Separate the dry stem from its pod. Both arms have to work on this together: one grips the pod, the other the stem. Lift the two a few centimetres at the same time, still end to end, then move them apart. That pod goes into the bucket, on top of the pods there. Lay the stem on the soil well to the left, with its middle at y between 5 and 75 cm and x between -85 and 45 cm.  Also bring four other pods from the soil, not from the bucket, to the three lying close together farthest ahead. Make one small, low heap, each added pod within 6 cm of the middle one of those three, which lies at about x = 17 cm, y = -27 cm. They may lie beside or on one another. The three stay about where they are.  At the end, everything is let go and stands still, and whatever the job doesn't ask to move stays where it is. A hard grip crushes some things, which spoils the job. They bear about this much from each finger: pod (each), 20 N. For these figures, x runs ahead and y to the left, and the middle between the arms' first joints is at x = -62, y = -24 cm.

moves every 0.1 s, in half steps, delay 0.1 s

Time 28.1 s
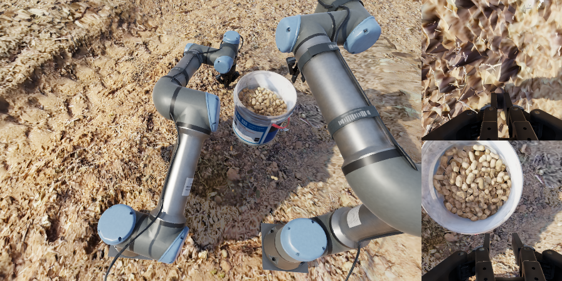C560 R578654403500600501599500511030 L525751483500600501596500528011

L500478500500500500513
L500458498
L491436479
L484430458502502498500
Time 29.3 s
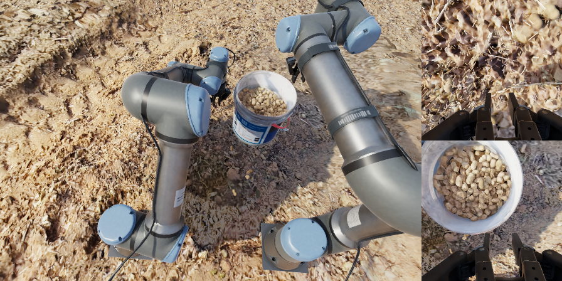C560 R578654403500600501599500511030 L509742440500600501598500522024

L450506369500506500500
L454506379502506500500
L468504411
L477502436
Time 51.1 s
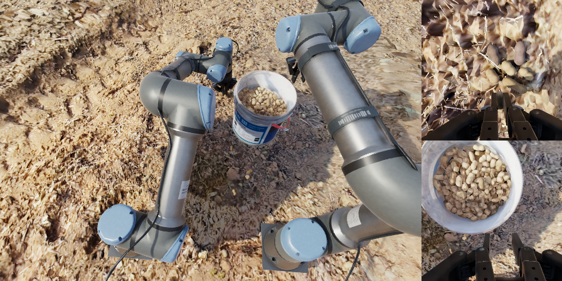C560 R578654403500600501599500511030 L522748467507600500596493528010

L500516500
L500508498
L500506498
L500506498
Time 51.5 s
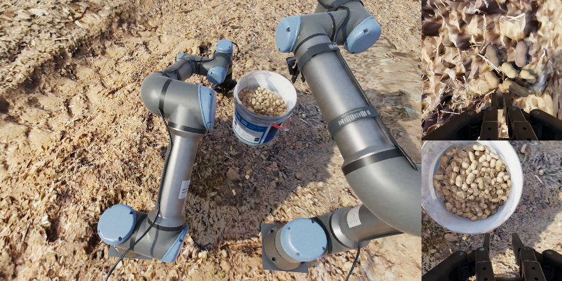C560 R578654403500600501599500511030 L522750467507600500596493528010

L500506498
L500504500
hold
hold
hold
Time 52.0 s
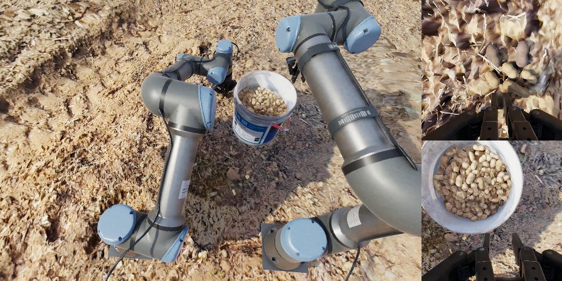C560 R578654403500600501599500511030 L522751467507600500596493528010

hold
L500500500500500500512
L500500500500500500512
L500480500500500500512
L500462500
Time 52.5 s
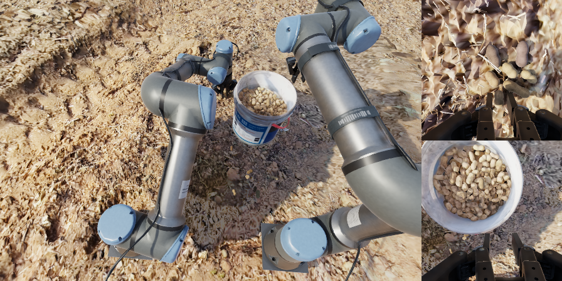C560 R578654403500600501599500511030 L522751467507600500596493528021

L492426501504512497500
L486402502507524495500
L472400500515552492500
L462416501519570489500
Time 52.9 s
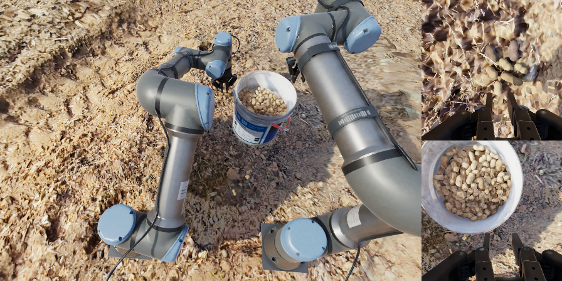C560 R578654403500600501599500511030 L520739466509600501598491517021

L456430502520578487500
L458434502519574487500
L470450500515556490500
L478464501511540492500
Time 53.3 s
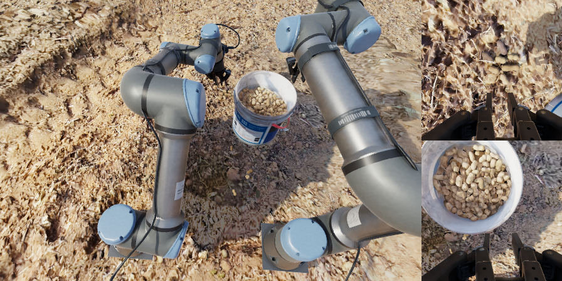C560 R578654403500600501599500511030 L513727466518598507594484471021

L490482501506518497500
L496488501504506499500
L500494500
L500494500
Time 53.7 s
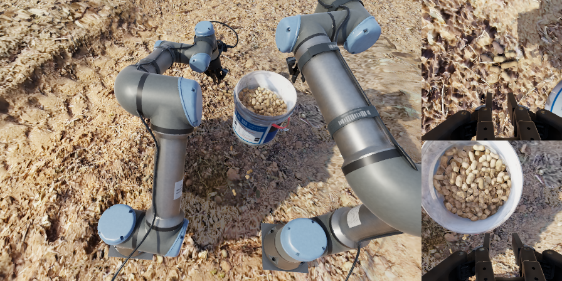C560 R578654403500600501599500511030 L511724467521597508590484459021

L500494500
L500494500
L500496500
hold
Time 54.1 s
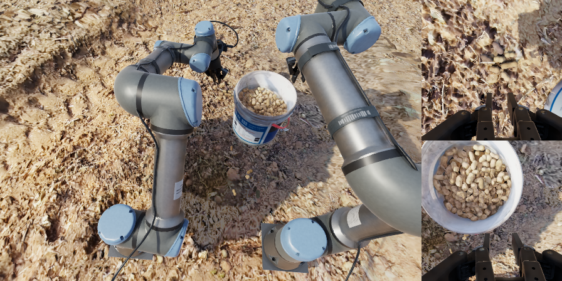C560 R578654403500600501599500511030 L511723467521597508590484459021

hold
hold
hold
hold
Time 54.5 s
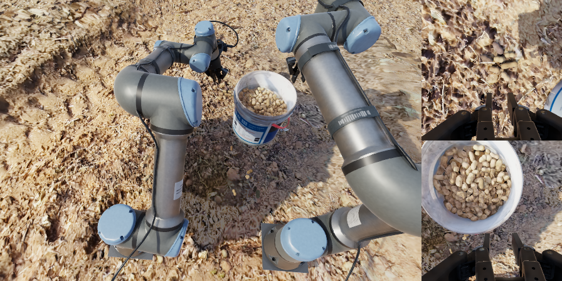C560 R578654403500600501599500511030 L511723467521597508590484459021

hold
hold
hold
hold
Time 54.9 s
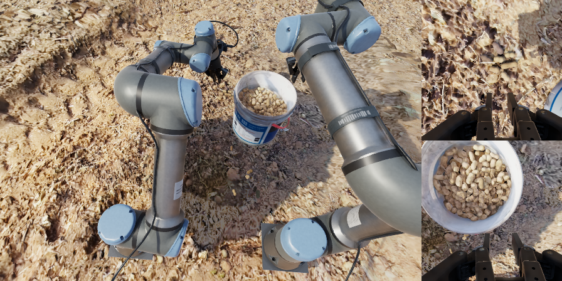C560 R578654403500600501599500511030 L511723467521597508590484459021

hold
hold
hold
hold
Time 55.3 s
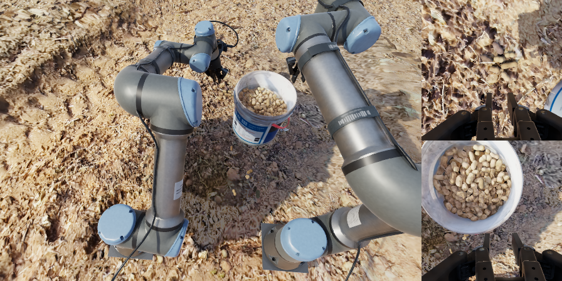C560 R578654403500600501599500511030 L511723467521597508590484459021

done
